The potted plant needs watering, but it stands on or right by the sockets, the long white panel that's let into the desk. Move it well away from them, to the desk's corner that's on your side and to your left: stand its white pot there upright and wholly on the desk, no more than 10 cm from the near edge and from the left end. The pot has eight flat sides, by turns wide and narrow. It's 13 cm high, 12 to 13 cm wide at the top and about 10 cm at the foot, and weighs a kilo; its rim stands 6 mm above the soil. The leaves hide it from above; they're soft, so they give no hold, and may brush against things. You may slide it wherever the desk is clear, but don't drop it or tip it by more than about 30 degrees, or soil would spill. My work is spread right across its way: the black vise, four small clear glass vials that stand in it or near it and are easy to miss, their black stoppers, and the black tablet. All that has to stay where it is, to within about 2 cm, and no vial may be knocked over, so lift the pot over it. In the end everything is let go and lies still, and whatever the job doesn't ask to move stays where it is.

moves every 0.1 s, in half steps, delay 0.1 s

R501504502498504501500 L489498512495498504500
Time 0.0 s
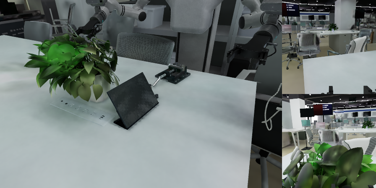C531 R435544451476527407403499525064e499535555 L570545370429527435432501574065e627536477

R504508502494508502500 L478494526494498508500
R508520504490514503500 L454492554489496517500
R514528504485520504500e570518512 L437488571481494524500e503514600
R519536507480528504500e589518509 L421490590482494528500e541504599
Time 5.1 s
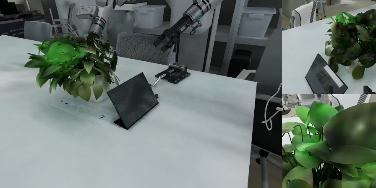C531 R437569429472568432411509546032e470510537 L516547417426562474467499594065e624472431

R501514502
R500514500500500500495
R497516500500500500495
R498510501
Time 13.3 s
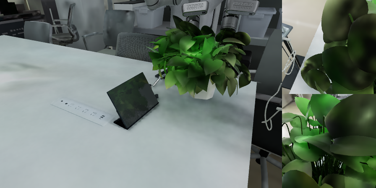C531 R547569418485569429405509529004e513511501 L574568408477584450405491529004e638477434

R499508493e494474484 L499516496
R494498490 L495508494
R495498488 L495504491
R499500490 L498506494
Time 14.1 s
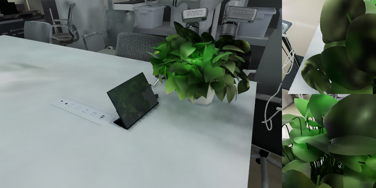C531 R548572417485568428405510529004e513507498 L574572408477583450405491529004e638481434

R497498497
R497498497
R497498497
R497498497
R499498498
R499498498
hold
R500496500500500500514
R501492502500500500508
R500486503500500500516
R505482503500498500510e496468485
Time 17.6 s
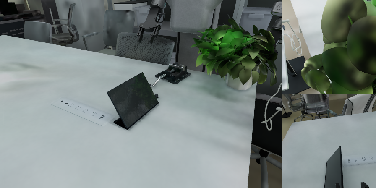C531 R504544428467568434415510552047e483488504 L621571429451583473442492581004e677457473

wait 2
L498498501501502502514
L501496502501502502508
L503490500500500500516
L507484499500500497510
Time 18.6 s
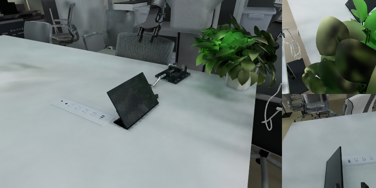C531 R504544428467568434415510552047e483488504 L619561429449583475443490582030e673447475

L523410465493502504509
L525396458488504510507
L528394456484504516509
L525398455480504520506e500488528
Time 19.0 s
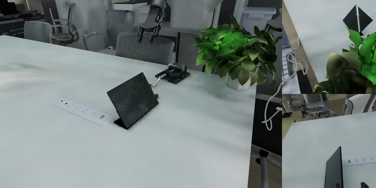C531 R504544428467568434415510552047e483488504 L621539420441575470449494586041e668437478

L522406458481504521508e525514539
L526414463480506520505
L514436470484506516505
L505456481491504511500
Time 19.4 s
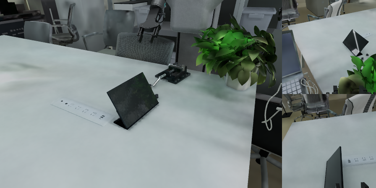C531 R504544428467568434415510552047e483488504 L624522412430561463453499588048e669437482

L502480490495502504500
L503494495
L503498497
L505500496
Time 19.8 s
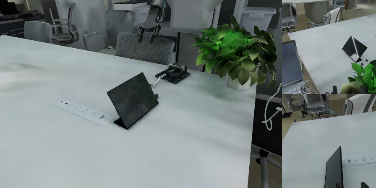C531 R504544428467568434415510552047e483488504 L624519412428559463454499589050e670438482

L505500496
L503500497
hold
hold
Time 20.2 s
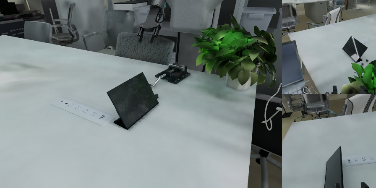C531 R504544428467568434415510552047e483488504 L625519411429559463454500589050e670438482

hold
hold
hold
hold
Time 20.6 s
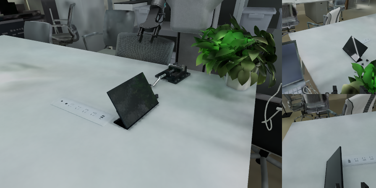C531 R504544428467568434415510552047e483488504 L625519411429559463454500589050e670438482

hold
hold
hold
hold
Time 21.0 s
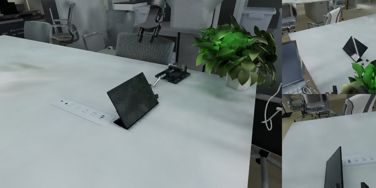C531 R504544428467568434415510552047e483488504 L625519411429559463454500589050e670438482

hold
hold
hold
hold
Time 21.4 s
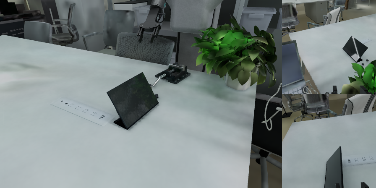C531 R504544428467568434415510552047e483488504 L625519411429559463454500589050e670438482

done
